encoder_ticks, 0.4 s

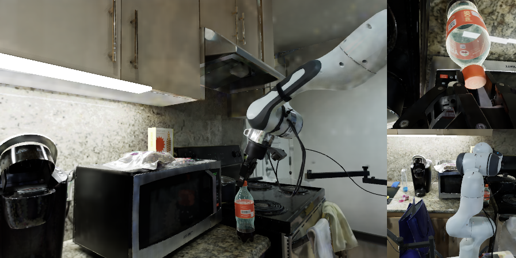R joints -12 3 -19 -120 23 143 -44, 573 -296 214, 42 -1 -91, 2 100 0, 30. Camera 321 524 375, 49 -87 6, -87 -49 -1
1917,2081,1832,687,2307,3670,1549,30

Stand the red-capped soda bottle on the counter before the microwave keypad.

1919,2086,1834,694,2307,3671,1552,0
